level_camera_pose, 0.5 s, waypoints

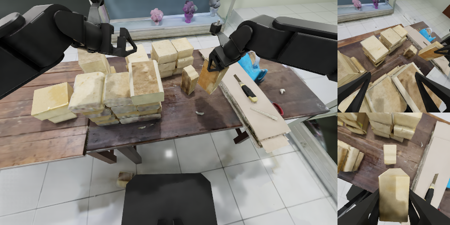R 183 330 400, -22 93 31, 83 1 56, 46. L -144 246 380, 43 66 61, 89 -20 -41, 99. Base. Camera 545, 2 86 51, 100 -2 0
R546583350478593531583501556046 L464561345543566561589480459099 B500500500

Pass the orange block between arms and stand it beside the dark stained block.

R546599350479593530583501556043 L452564350527575560596481480100
